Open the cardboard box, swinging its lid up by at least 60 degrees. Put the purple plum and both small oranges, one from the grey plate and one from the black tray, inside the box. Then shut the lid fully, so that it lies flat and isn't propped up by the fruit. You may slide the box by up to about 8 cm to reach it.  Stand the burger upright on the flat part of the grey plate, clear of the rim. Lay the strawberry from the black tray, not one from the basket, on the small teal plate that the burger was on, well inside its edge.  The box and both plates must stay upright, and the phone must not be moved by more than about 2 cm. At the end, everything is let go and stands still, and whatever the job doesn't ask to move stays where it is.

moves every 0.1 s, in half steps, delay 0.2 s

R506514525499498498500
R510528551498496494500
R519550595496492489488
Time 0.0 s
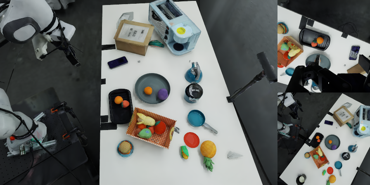C562 R432674387518598503453506588088e327607311

R527570628493490485488
R531586647492486481483
R537592658489484478493
R538592664488482474487
R539590666489478472494
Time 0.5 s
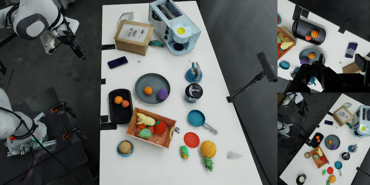C562 R435686407527596502447514583069e336605320

R540590668487474466489
R539592666486472462495
R537594666484466457489
R532598670486462454495
R528598665485458452492
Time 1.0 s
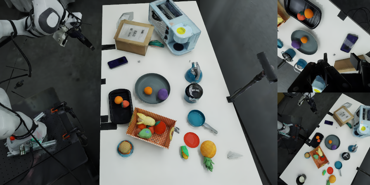C562 R439703435550586498439538569056e356605337

R522598659485458450500
R518590645481458447494
R513582636481458445500
R511576624480458443500
R510570614480458441500
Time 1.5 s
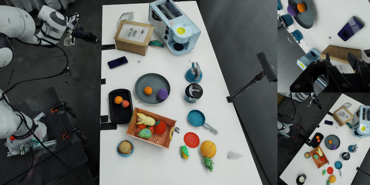C562 R441721461575565508438566544046e376614356

R509568604479456439500
R506564599481456439500
R503562591481456439500
R500558588481456439500
R498554580482458443500
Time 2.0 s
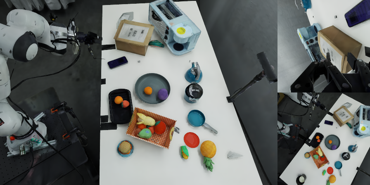C562 R440733477589539524456588518046e382627372

R495550577483458445500
R496540562486466454500
R497530551488474462500
R501514535492484475500
R501500525495490485500
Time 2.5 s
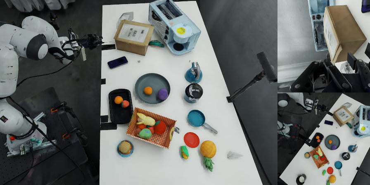C562 R439745490588512546487599499046e382641385

R501492516495496491500
R502488512496498493500
R500490508496498493500
R500494506496498493500
R501496504496498495500
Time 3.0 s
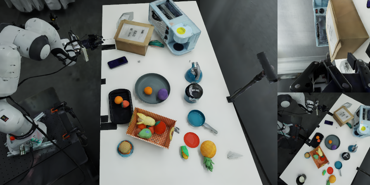C562 R439745492587509549491600498046e382645387

hold
hold
hold
hold
hold
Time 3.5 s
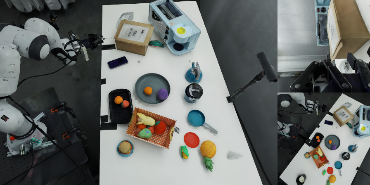C562 R440745493587507549494600496046e382646388

hold
R516510512
R531520524
R552532538502500499495
R564546549501500502495
R554546544
R554546544
R548540541498498507500
R548536540498498507500
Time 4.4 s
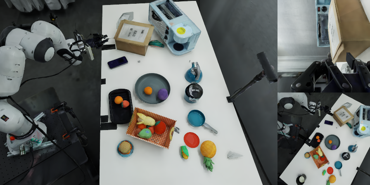C562 R448748498587505549496600497041e384652390

R536528529498498507500
R533524525498500507500
R530520522498500507500
R527518521498498507500
R526516517498498507500
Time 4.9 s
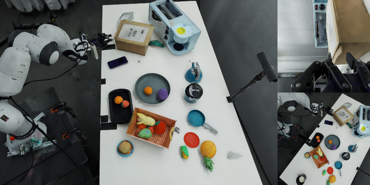C562 R454751503587505549496600497041e386659392

R525516513498498507500
R524516511498500507500
R523516514498500507500
R523516514498498507500
R520516511498498507500
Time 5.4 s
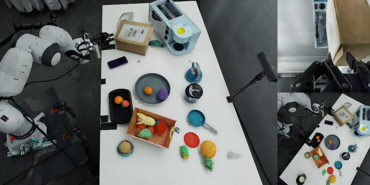C562 R457752506587504549497600497041e387662393

R515516508498498507500
R512516505498498507500
R508516504498498507460
R507514502498498507460
R507514502498498507462
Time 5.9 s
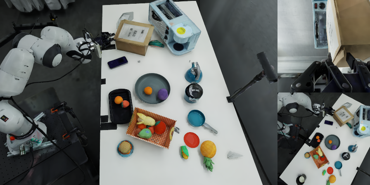C562 R459752507587504549497600497038e388664393

R507510502498500507473
R504506501499500504483
R502502499501500502493
R497506499499500503495
R497508497499500503495
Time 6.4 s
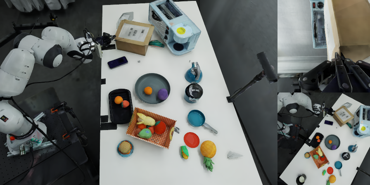C562 R461753508586506550495600497005e389664393

R497510497
R497510497
R497510497
R497510497
R497508497
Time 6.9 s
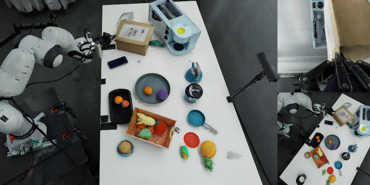C562 R460753508586506550494600497004e389664392

R497508497
R497508497
R497508497
R497508497
R497508497
R497506497
R497506499
R497504499
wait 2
R482498483498496501495
R464496465496492501495
R446492448496488501495
R434482435496484501495
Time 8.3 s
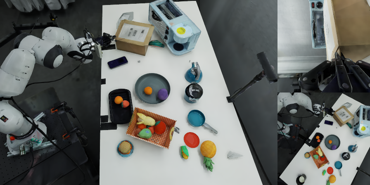C562 R460754507586508550494600496006e389662392

R432474429492484500494
R433468427490484501494
R448458441487488500493
R463452455487490500493
R478448471487492500493
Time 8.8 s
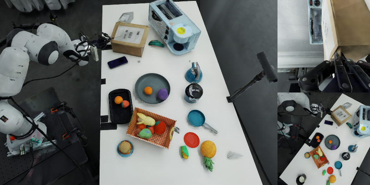C562 R450754499582512555492599490007e387653389

R490448480485494498493
R496446487483496499493
R499446490483498499493
R502424493492496502514
R507402496504494505510
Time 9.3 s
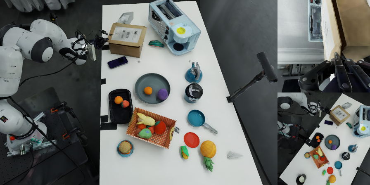C562 R448750496580518557490598482007e386645385

R516370505513490508531
R532334515521488508521
R534350515521490502532
R539342525516490499522
R541342538512490498512
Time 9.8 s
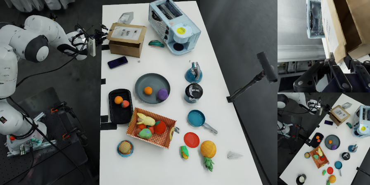C562 R449737498574526562483597480039e386637379

R542336562510486499511
R538360555509490495508
R544358566508490493507
R544366581505488494500
R547362603503486495500
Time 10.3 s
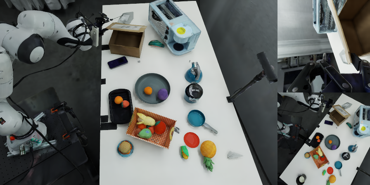C562 R452720504568529567479596480060e387632374

R543388585505492494500
R544408587506494494500
R541428590505494496500
R540434596503494497500
R542436600505494496500
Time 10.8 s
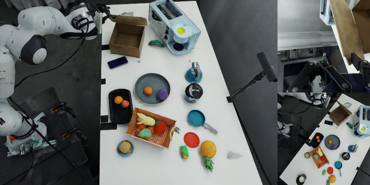C562 R455704518560531573480595476060e390636376

R540442596505494494500
R537450587506496492500
R533456573506498492500
R528462564505498490500
R525462555505500490500
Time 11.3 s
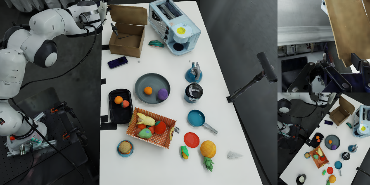C562 R457699529555534576478594473060e394646381

R525464547505502490500
R523464541504502492500
R520466538504504492500
R520468536504504492500
R519470534504504492500
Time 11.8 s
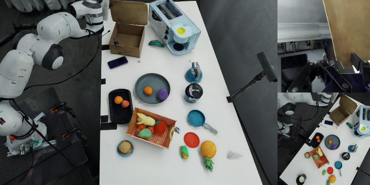C562 R459698537552534578479594472060e396656385

R518472526504504492500
R519474519504506492500
R519476513505506494500
R518476509503506495500
R517476507503506495500
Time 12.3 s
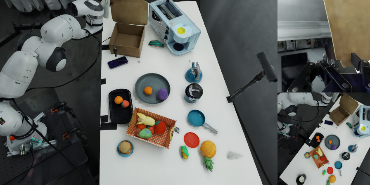C562 R459697540551534579480594473060e396661387

R516478505503508495500
R514482504503508495500
R509490503501506496500
R507496502499506496500
R504500501
